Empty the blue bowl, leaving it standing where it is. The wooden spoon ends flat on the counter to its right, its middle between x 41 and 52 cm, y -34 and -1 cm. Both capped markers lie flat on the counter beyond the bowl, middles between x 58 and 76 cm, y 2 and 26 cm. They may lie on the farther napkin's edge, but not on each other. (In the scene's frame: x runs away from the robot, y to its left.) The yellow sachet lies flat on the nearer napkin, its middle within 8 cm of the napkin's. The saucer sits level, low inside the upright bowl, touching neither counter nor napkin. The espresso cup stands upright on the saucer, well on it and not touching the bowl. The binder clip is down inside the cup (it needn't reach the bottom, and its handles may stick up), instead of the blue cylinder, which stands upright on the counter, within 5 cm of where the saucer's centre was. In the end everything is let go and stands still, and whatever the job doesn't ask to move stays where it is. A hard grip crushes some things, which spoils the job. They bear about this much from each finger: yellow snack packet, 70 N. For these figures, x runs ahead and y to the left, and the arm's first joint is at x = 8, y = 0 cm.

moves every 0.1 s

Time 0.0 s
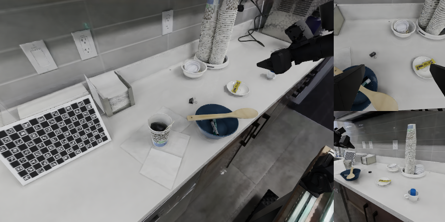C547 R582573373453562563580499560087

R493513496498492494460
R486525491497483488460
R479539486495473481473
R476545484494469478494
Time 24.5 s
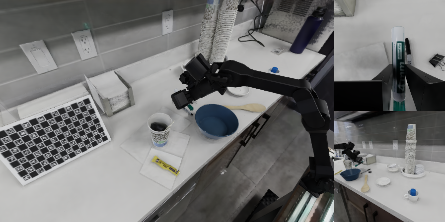C547 R514622377457579545576504565014

R486543506497486489490
R498543500495493489490
R500532500496495492490
R500520501498498497490
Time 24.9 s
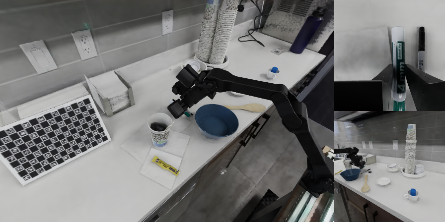C547 R512637377463586535568500573014

R500517500
R500511499500500500521
R500503500501500500521
R499499500500500500520
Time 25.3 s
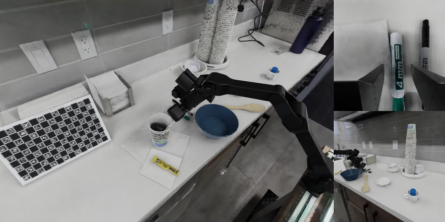C547 R513641377463586535568500573035

hold
hold
hold
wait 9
R503486500501502503500
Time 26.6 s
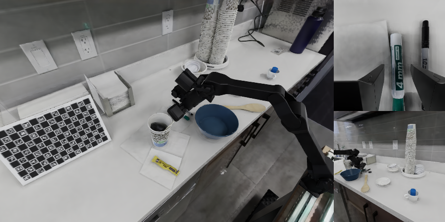C547 R513640377463586535569500573035

R504474498501503506500
R515465501499508509500
R524462506498512512500
R539474513495516511486
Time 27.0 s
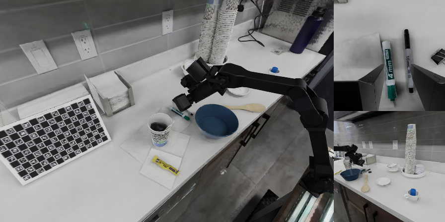C547 R520627378457581539577510563030

R548483516492518511486
R557495519489521510500
R561502521488522510506
R562504523487522509500
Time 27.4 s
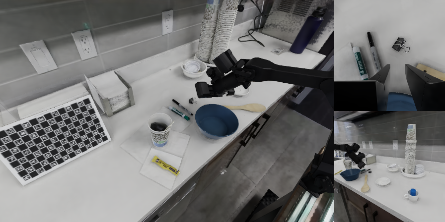C547 R543625386458581541589529536020

R562505522487522509500
R562505522487523509500
R562506522486524510500
R561505523487524510500
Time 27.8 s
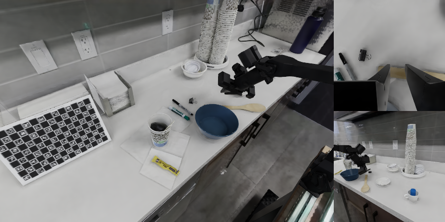C547 R568626394459582540590544499020

R562505522487523510500
R562506522487522509500
R561505522487522509500
R560505522487522509500
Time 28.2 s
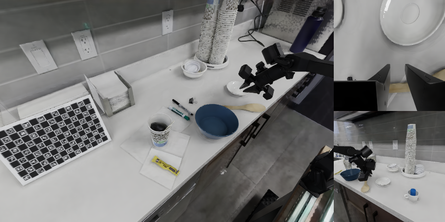C547 R590628401461584538579552468020

R560505521488521509500
R550503518490517507500
R539504514492513505500
R519501507496506503500
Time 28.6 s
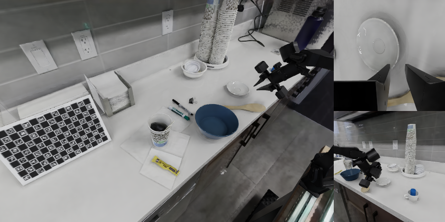C547 R611630408461585536562553442020

R506501502
hold
hold
hold
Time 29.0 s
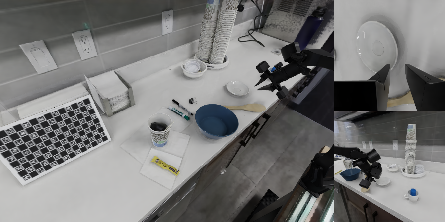C547 R612630408461585536561553441020

hold
R496511505
R491521510
R489524510
R489522509
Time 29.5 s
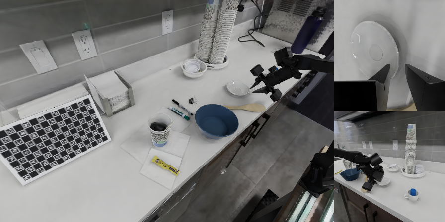C547 R609637411461585535561553441020

R491518508
R493515507
R496508503500500500480
R499503501500501500480
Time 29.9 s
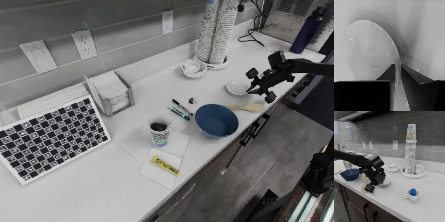C547 R606642413461585535561553441007

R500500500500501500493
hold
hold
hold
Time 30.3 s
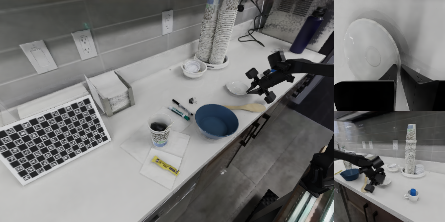C547 R606642413461585536561553441003

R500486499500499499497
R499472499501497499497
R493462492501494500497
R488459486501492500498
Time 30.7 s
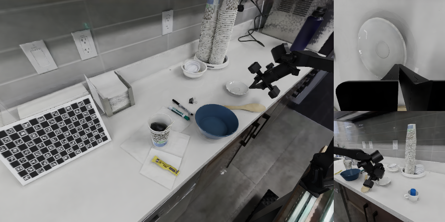C547 R606634412460585535563553443000

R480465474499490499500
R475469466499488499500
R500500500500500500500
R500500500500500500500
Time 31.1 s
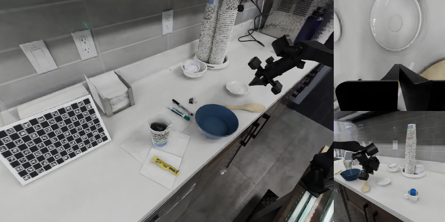C547 R600624406458585530569552449000

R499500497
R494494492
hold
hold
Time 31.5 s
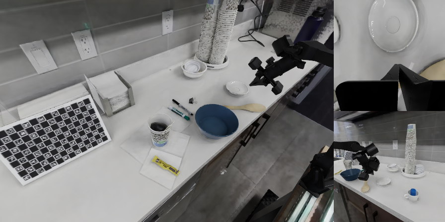C547 R599623404458586529569551450000

hold
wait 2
R512507506500504501520
R524514511501508501520
R530518513501510501517
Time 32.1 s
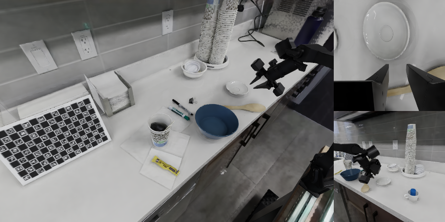C547 R604626406458585531567552447023

R528515512501509501500
R516508507500505501500
R505503502
hold
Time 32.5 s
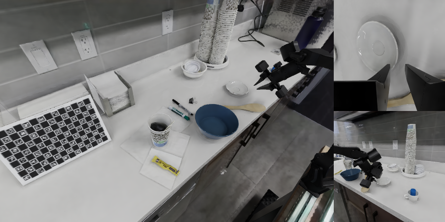C547 R611630409460585535562553442020

hold
hold
hold
R496511505
R491522510500501500500
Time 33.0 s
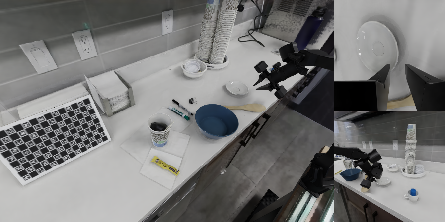C547 R610632410460585536561553442020

R489527511
R490523510
R492518508
R493516507
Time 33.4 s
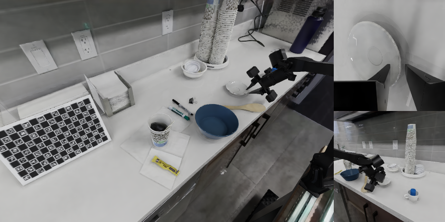C547 R607640413460585536561553441020

R496509504500500499480
R498504501500500499480
R499500499500500500493
hold
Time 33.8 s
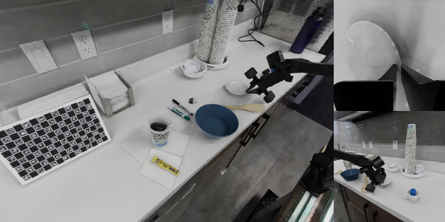C547 R606643414461585536561553441004

hold
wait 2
R500490500
R500482500
R500474500
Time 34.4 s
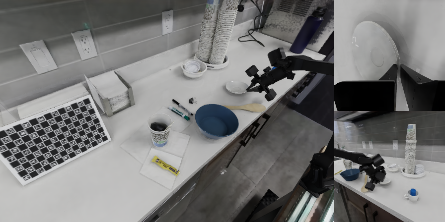C547 R606638414461585536561553441003

R500473500
R500474500
R499476500
R500485501
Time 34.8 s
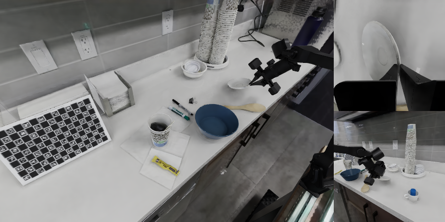C547 R606629415461585535561553441002

R500494501
hold
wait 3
R499489498500499499499
R497479495500497499499
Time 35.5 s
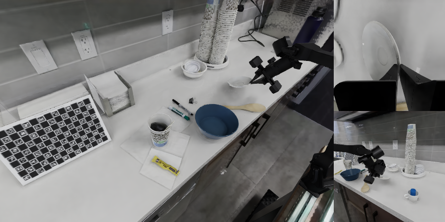C547 R605626414461585535562552441002

R490477485500494499499
R485480478500492499499
R475487465499488498499
R469492456499486497499
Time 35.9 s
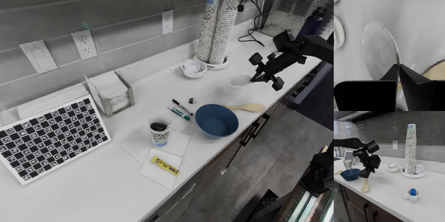C547 R600619407459586531568551448002

R464495448499484497499
R463494446499483497499
R463495445499483497499
R463495445499483497499
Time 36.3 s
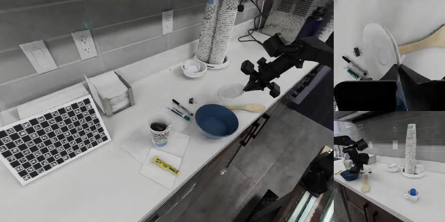C547 R582616383457588518582547467002

R463496446499483497499
R463496445499483497499
R466503449499483497499
R468510452499484497499
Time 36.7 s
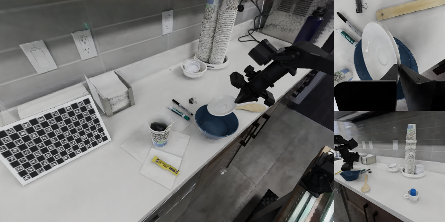C547 R566616363457590506589543487002

R478525468499488498499
R488536482499492499499
R496533494499496499499
R499522497
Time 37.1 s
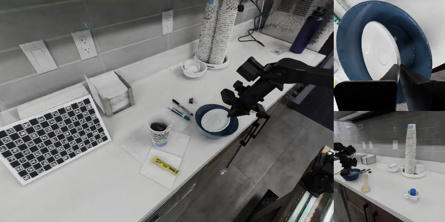C547 R562627356459591501591541495002

R500515499
R501515500
R499508500500500500514
R500503500500500500512
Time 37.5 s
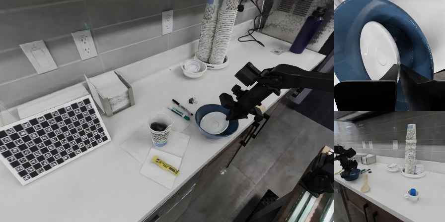C547 R562632356458591501591542495002

R501505499500500493510
R503509500500500486495
R502510500500500483500
R503509500500500483500
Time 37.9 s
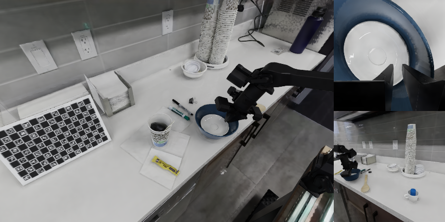C547 R562635356472596501596528496012

R501505499500500490500
R501502500500500496500
hold
hold
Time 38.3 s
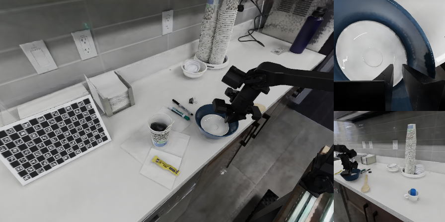C547 R563636356481598500598519496012

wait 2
R502487501
R504472501501501500500
R513464511504501499500
R523462519506501498500
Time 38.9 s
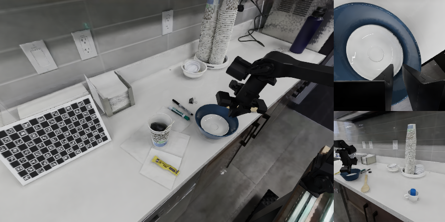C547 R566625358482598503598518495012

R535474534509502497540
R543487542511502497540
R548497548511502496528
R549498550511502496506
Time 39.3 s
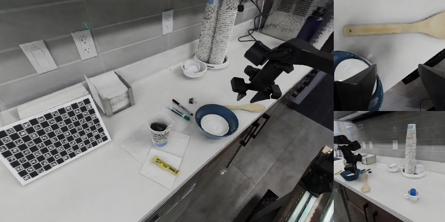C547 R583620374486598517599515495055

R549498550511503496500
R549498550512502496500
R549498550512502496500
R550499550511502496500
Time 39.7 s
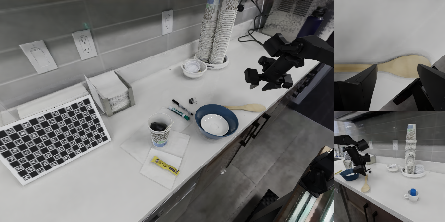C547 R604619394492594533599510494053

R550499551511503496500
R549499551511503496500
R549499551512502496500
R549498550512502496500
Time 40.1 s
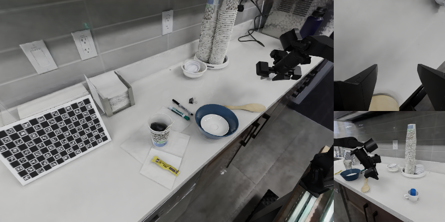C547 R621619411498589545599506491053

R549498550511502496500
R549498550511502496500
R549498550511502496500
R549498550511502496500
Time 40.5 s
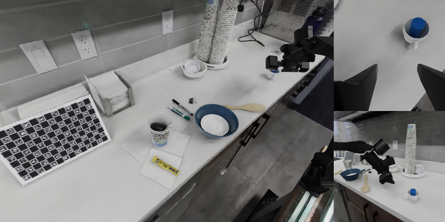C547 R645619433506580560599501489053

R541498541509502497500
R532499533507502498500
R516500518504501499500
R506500506
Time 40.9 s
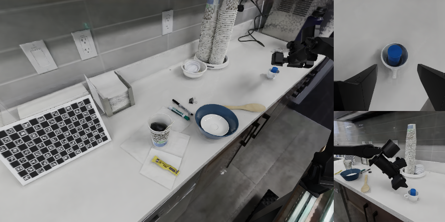C547 R656619444509575566599500486053

hold
hold
hold
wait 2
R502507507
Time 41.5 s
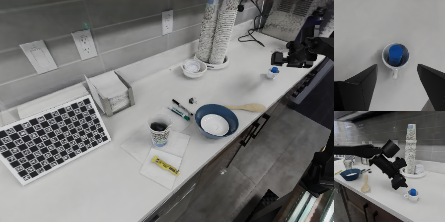C547 R656619444509575566599500487053

R503515514
R503519518
R503520518
R502515516
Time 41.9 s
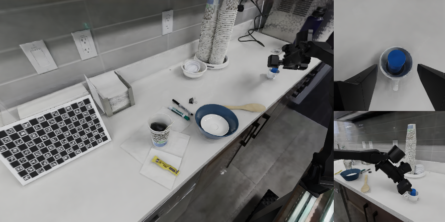C547 R657626450509575566599500487053

R502513513
R502510510
R501510510
R501506506500500500460
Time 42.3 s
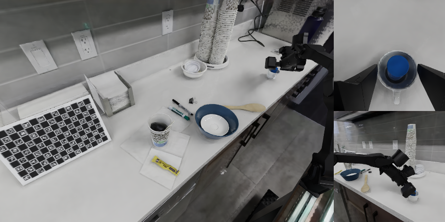C547 R658630454509575566599500487053

R501503502500500500460
R500500500500500500461
R500500500500500500475
R500499501500500500476
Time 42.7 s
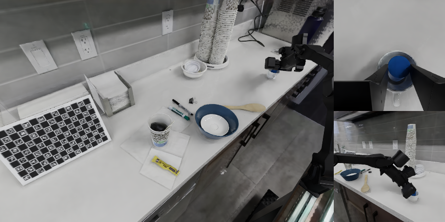C547 R658631454509575566599500487025

R500500500500500500476
hold
hold
hold
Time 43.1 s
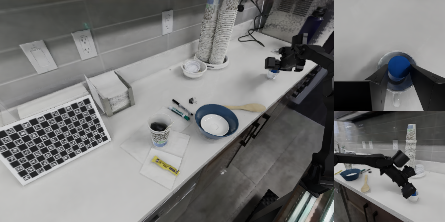C547 R658631454509575566599500487025

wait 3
R500487500503500499490
R500473501506499499490
R498462500509498499490
R496457499510497499490
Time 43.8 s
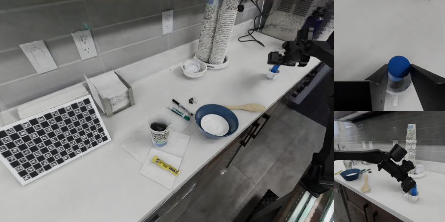C547 R658620455509569572599500488025

R480469490507494499490
R465482481503492499490
R449497473498490500490
R443503469496489500490
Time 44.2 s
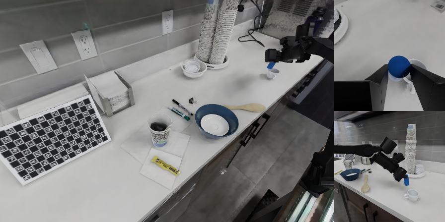C547 R645613449502566575600499498025

R441507467496489500490
R441508467496489499490
R442506467496489499490
R442505467496489499490
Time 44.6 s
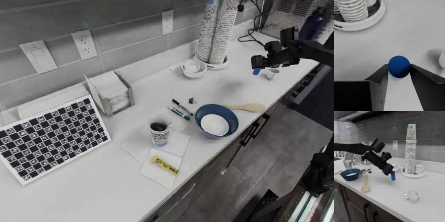C547 R621615436491570571599499514025

R442507467495489500490
R443508468495489500490
R458521476497491500490
R473533485498493499490
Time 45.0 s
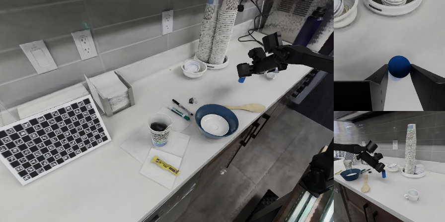C547 R598621424480574564595500530025

R490531494499497500490
R496523498
R500517500
R500515500
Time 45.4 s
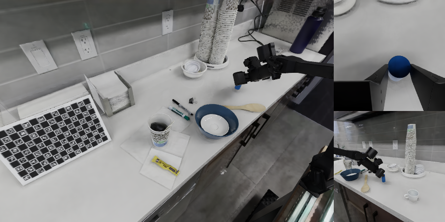C547 R596630423479575563595500531025

R500509500500500500531
R500504500500500500531
R500500500500500500529
R500500500500500500508
